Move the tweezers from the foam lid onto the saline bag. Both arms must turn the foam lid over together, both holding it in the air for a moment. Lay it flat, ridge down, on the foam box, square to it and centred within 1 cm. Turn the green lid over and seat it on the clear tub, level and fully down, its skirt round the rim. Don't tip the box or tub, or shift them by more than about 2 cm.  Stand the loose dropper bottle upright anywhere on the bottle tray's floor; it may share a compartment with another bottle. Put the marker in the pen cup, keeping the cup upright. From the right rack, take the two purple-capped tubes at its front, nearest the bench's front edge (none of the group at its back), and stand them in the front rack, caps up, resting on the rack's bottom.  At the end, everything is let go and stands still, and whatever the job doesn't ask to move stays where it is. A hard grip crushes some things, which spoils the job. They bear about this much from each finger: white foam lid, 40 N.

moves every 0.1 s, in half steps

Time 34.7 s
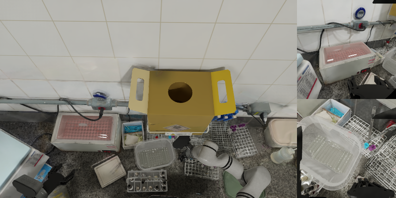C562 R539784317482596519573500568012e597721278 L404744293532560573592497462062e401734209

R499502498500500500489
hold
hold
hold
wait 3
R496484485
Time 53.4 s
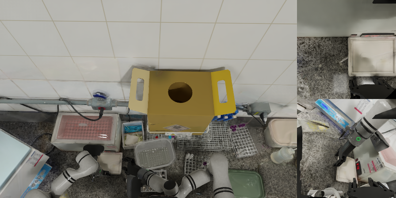C562 R463771304436562544503444583039e565722288 L432799293500600498600500496053e395719258

L499500504
L499500504
L499500504
L499490504
L501482504
L500470506
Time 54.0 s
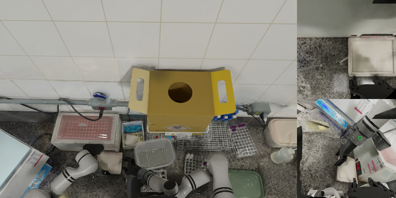C562 R463771304436562544503444583039e565722288 L432797293500600498600500496053e395718259

L500462506
L499456511
L500452515
L500450521
L501450525
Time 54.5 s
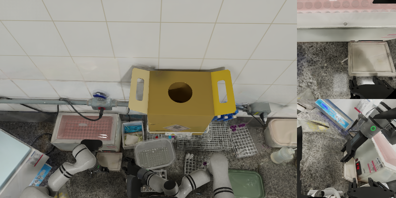C562 R463771304436562544503444583039e565722288 L432786296500600498600500496053e395712262

L500454529
L501458531
L501466533
L501470533
L501476527
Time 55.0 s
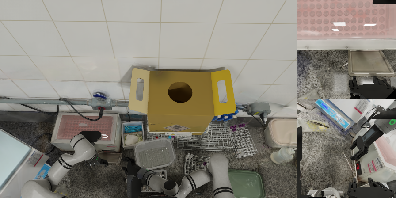C562 R463771304436562544503444583039e565722288 L432777303500600499600500496053e398707268

L502482522
L501492512
hold
hold
hold
R484516509
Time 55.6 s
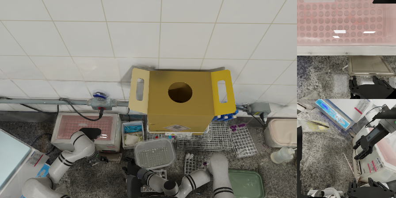C562 R463772304436562545503444583039e564722288 L432776306500600499600500496053e399706269

R466532520
R458538520501498502494
R457536516501498502494
R468528511501500502494
R475518507
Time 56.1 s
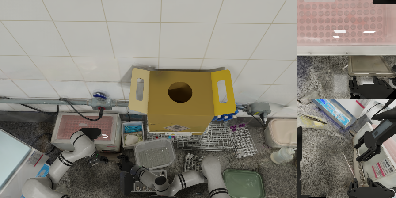C562 R454780310436562545503443582033e559726286 L432776306500600499600500496053e399706269

R486508502499498502473
R496502499498498501474
R500500500500500500485
R502502501
hold
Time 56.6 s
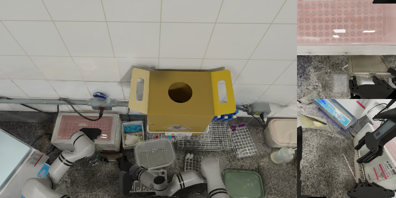C562 R453780310435561545503443582008e558726286 L432776305500600499600500496053e398705269

hold
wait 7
R503494497 L490470478501506498500
R504488493 L479442456503512495500
R505468488496500499500 L471428442506524492500
R506448484493498498500 L471426442511536488500
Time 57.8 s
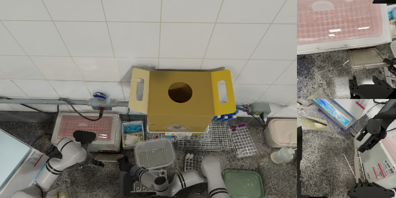C562 R454777308436563543503445584009e558722287 L430764299506600505598494481053e393700259

R502418487488494493500e491416527 L471424442514546484500
R501404487484494486500 L471424442515554481500e471468392
R495380495481492483500 L488424449517556481500e482476409
R492376494477490477500 L504422462519554480500
R495372495476490480500 L530422475524554481492
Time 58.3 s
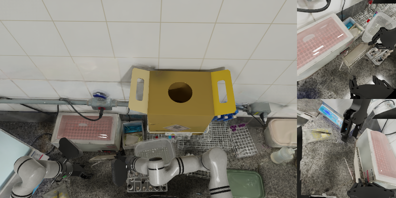C562 R455752306445579527490462592009e554698291 L427742290528595516574489433052e387695240

R499382488477490484500 L548422484528554482492e498492480
R527412484482492495500e502458493 L562422491532556482488e500486485
R550436479487492506500e548494507 L567422495535554484492
R589474485493494519500 L580434498535552486492
R609490488496498530500 L589444498538550487500e502508514
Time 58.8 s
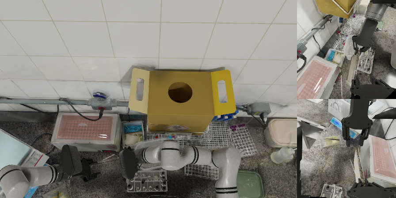C562 R468736301441580512482472594009e564693289 L444723289550583525533509406038e387695240

R622504490497500532500 L599458499540548488500e500516515
R622502490497502534500 L608468498540544488500
R616498490502502537500 L601476496537540492500
R612494491508504541500 L589480498533534491500
R595488492510508541500e606628362 L563486496523524493500
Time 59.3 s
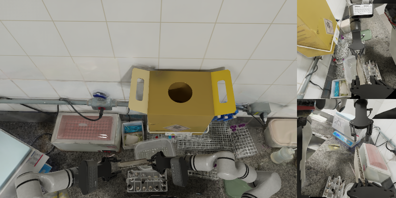C562 R497735297419556514491463592009e603718273 L468716290565569531502539408037e388700246

R581484492510510541500e565620355 L543492496513516496500
R552484492507506531500 L520496496506508498500
R534488496502506522500 L507500496
R512488499503502512500 L503502495
R502494499500502506500 L503502495
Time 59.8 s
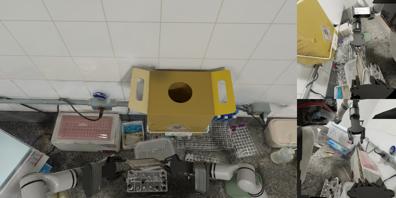C562 R507733295410539520502458591009e611735252 L471716290567567531498543410037e388702248

R498494501 L503500495
R499494502 L501500496
R499492502
R499492502
R499496502
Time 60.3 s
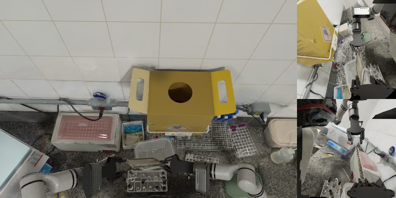C562 R507732295410538520503458591009e611735251 L471715289568567530498543410037e388702248

hold
hold
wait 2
L514514506
L529528513
L533532513500500500494
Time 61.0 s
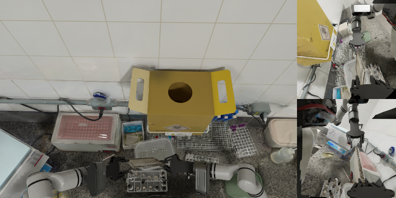C562 R507732296410538520503458591009e611736251 L475719291567568530498542409036e389703249

L531528514500500500494
L524520510500500500495
L517512508
L510506506502500499476
L503502503500500500477
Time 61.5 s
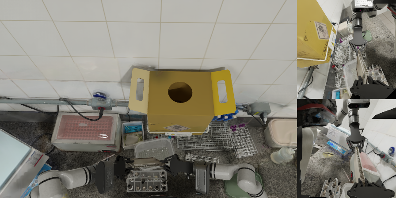C562 R507732296410538520503458591009e611736251 L479723293567568530498542409015e389704251

L500498500500500500486
L500498500
hold
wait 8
R498502494494500500500 L499502498492500500500
R497504490485498500500 L496502495485500500500
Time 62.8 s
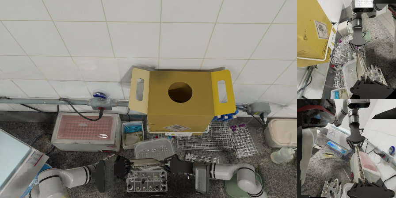C562 R507732295410538519503461592009e611735252 L479723292567569527498539408008e390703252

R494506487477496500500 L493502491479498500500
R493508483473496501500 L493504490473496501500
R493508481471496502500 L493506490470496502500
R492510479468496503500 L492506488468496505500
R489512476464494504500 L492506486464496506500
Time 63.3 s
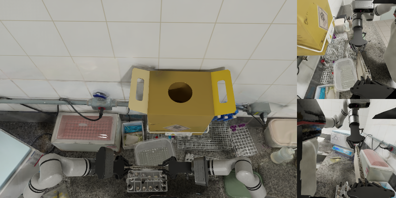C562 R505735291408540506500486599009e610734255 L477725289566575511501513401008e391696256

R488514474462494505500 L491508484462496507500
R488514474460492507500 L491508484460494507500
R488516472459492508500 L491508484460494507500
R486518473459490510500 L491510482461492509500
R487518470459490510500 L491512482459492510500
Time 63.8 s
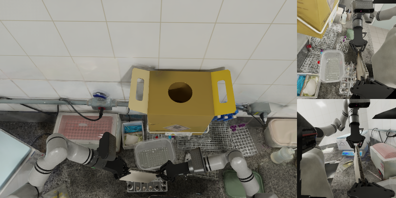C562 R502740285406532486493522597008e606737257 L475727285561578487509477403008e395690263

R488518472459490510500 L493512481461494509500
R488520472462490511500 L493512481463494510500
R486520473466490512500 L492512479466494512500
R488518474468490511500 L493512481468494511500
R490516478472490510500 L495512483473494508500
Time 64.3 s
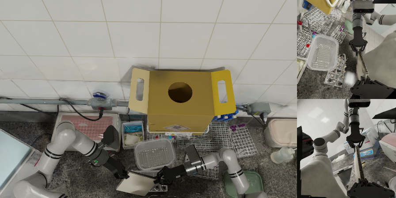C562 R500745279406517470482550585009e600743257 L474731281555576467519450416008e400690271

R490514478474492510500 L496510485475494507500
R491512482479494508500 L496508485479494508500
R494510485483494507500 L497508488483496507500
R495504491491496505500 L498504492490500503500
R497500497 L498502494
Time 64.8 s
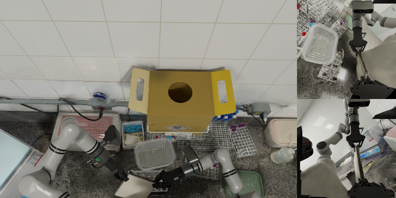C562 R498748275407508464476560576009e596746257 L473732279553574459525440424008e402691273

hold
hold
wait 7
R501498502498500501511
R502498501498500501511
R514496504500502500518 L501500502500498500500
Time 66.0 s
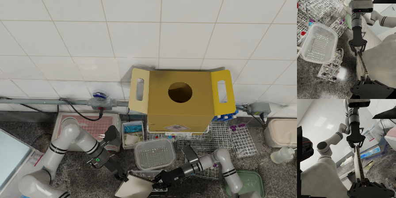C562 R498747275407507464475560576020e597746257 L473733279553574459525440424008e402691273

R525498507502502499512 L499500504499496498500
R550500509506504492507 L498500513495484495500
R569502507508508485500 L494500523491474492500e474498468
R576504510515512473500 L488502537488458487500e462504448
R577510514519516465500 L485502548485444484500
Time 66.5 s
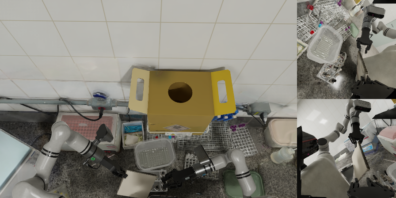C562 R512747277407522471487556582028e606739254 L471733284567566467536432436008e397693265

R566516529525520457500 L482504553481438483500
R559520539528522451500 L479506552480438481500
R551518548531520449500 L481510551481438478500
R546518553531520448500 L483514549483438478500
R544516554531520448500 L487524548485438475500
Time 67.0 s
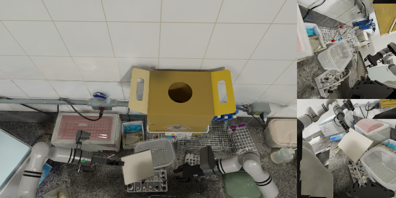C562 R524751287422563497523532592028e618721253 L468735297588548500546416472008e388699245

R544514554533518449500e513420525 L488532547487438475500e486552400
R541512549529516454500e504430528 L490538544490438472500e497564395
R535508544526514461500 L492540544491438469500
R526506532519510472500 L492540544491438469500
R519502522513506480500 L492538546491438469500
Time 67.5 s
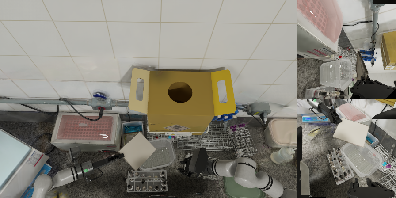C562 R532753297448583520540503592028e619706259 L466745308585528545530405501008e389713220

R510500512506502490500 L493540548492438471500
R506500507 L494540554493438475500
R505502503 L499538563495434481500
R504502501 L503536568496432485500
R502502501 L503534570495440489500
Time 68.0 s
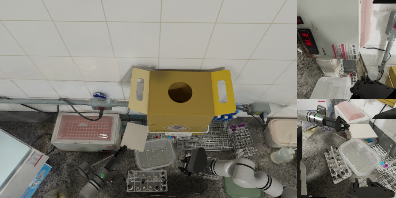C562 R533753298450584522540500592028e619704260 L467757322552520583506402519008e398729208

R502502501 L501536570493446491500
L500534558493464496500
L502534543488478495500
L498530528489488497500
L501522516491496496500
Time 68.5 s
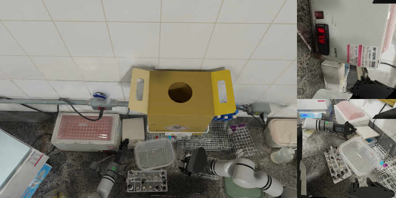C562 R533753298450584522540500591028e619704260 L468766333532526591497404529008e400739222

L498510509
L497504503
hold
hold
L496514501496498501500
L494526500492494502500
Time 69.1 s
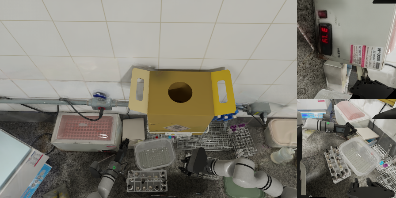C562 R533753298450584522540500591028e619704260 L467769333531529591496405532008e400739225

L494526500492494502500
L498516501
L499510502
L500508500
L500504500
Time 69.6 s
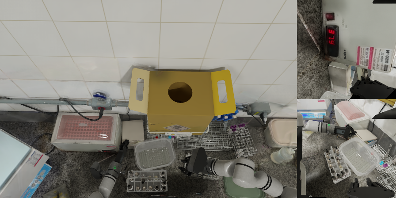C562 R533753298450584522541500591028e619704260 L467772333529531590496406534007e401741225

hold
hold
hold
L499510498498500501508
L499516496498500501508
L500522494499500498510
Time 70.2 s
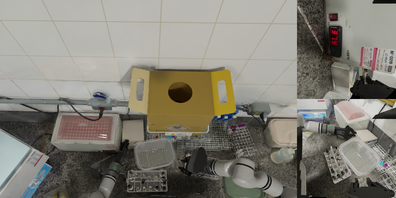C562 R533753298450584522541500591028e619704260 L467774333529532590496406535015e402741224

L502522493500500500505
L500522494500500500505
L501520496
L499516498
L498506501
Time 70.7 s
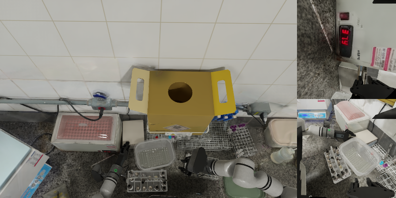C562 R533753298450584522541500591028e619704260 L467780331529533590496406535020e405744220

L499500498
L498498494
L501498487
L502496485
L503498480
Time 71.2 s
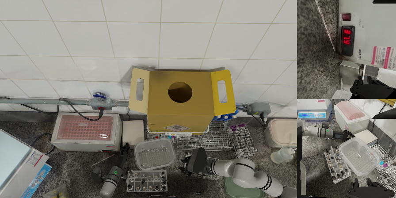C562 R533753298450584522541500591028e619704260 L467780329529532590496406535020e406744216

L502498479
L504500476
L504498476
L502496487
L499498496
